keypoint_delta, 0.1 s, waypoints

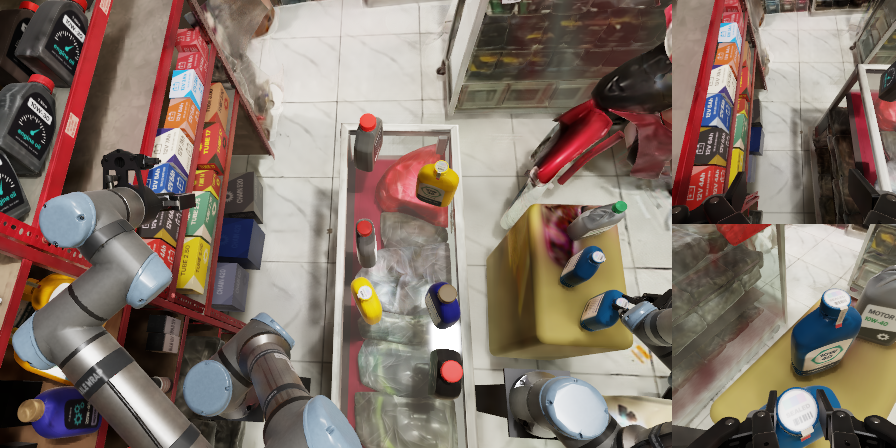R 671 1302 220, -38 77 51, 80 0 60, 38. L -426 811 370, 3 87 49, 100 -1 -3, 88. Camera 1246, -9 93 35, 100 10 0

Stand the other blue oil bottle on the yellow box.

R502504501528500522467499477
